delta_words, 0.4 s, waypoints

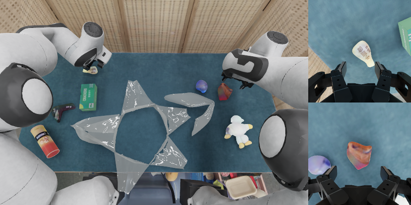R 408 757 391, 0 100 -1, 89 0 -46, 85. L -342 789 530, -36 92 16, -39 0 -92, 55. Camera 881, 1 94 35, 100 -1 0

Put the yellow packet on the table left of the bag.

R tipaway 0 close 1 L left 2 up 34 near 6 tipnear 1 cw 1 tipright 1 close 1
